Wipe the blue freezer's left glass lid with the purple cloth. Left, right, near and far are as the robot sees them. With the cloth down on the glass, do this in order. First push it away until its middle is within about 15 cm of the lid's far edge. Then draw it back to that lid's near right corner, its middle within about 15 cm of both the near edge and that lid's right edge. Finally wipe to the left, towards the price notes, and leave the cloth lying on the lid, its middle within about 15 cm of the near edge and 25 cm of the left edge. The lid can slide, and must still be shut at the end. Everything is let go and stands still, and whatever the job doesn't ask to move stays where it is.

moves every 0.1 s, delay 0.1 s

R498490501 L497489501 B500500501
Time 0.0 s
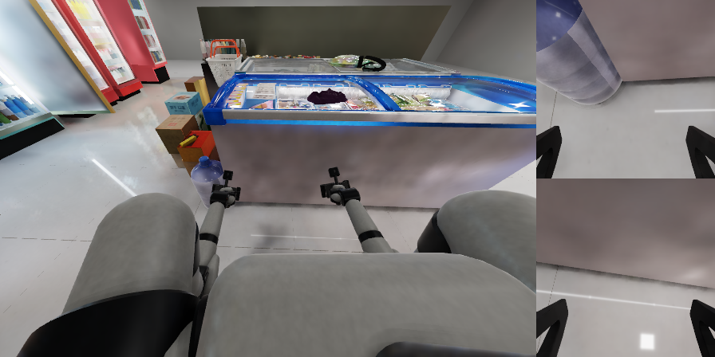C546 R588653384514563576597476502089e578602265 L448657382488566574598520498089e457603265

R496481502501500501500 L497479500501499499500
R494465503502500502500 L492459502502498498500
R494457502501500503500 L489449502502497498500
R495452503501500503500 L487446502502497498500
R495453503501500502500e498499505 L488446502502497498500
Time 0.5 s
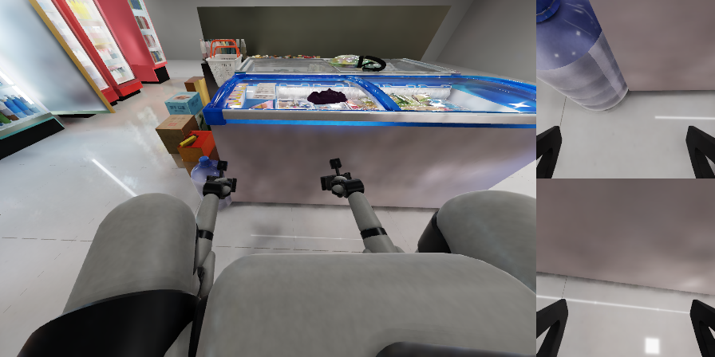C546 R585639385512563577598479502089e578602265 L444640383487564575598518502089e455602265

R494451504502500502500e496499507 L488442504502497498500e499495510
R492448506503500503500 L489440505503497498500e500494514
R490449506503500504500 L492441506503498497500
R491450505502500504500 L494443505503498496500
R491449505502499504500 L492441506503498496500
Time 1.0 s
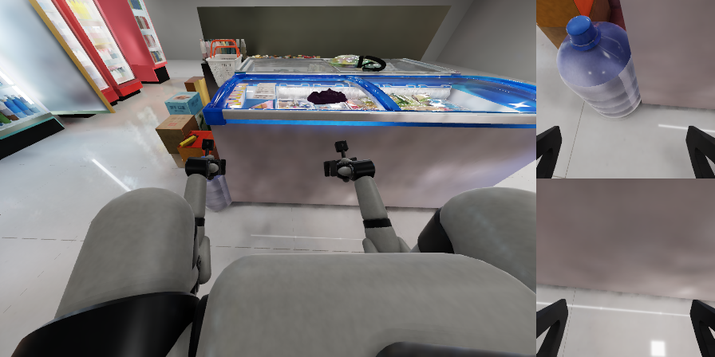C546 R583616386510561578599483500089e578601269 L436612384482562576598516511089e453599270

R491448506503499503500 L493440506503498497500
R490448506503499503500 L493440506503499497500
R489448505502499504500 L494439506504499497500
R490447505502500504500 L492440506503498497500
R490446506503500504500 L493439506503498497500
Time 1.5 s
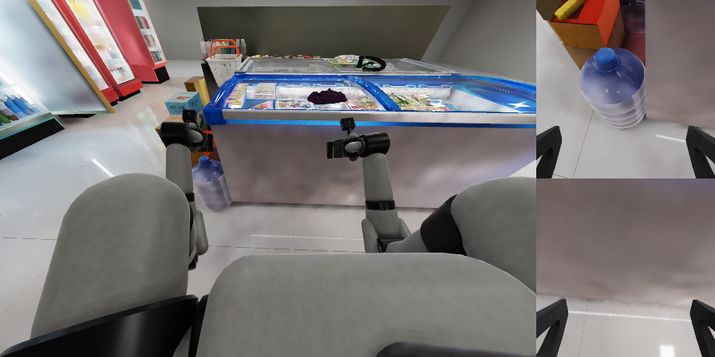C546 R579590388507560580599488500089e576594280 L428581386479560577598511519089e450588282

R489447506503499503500 L493439506503499497500
R491447505503499503500 L492441505503498497500
R491446504503500503500 L487441504502496499500
R490446504503500503500 L484440503502496499500
R493446504501500502500e505462516 L486439504504498500500e490454511
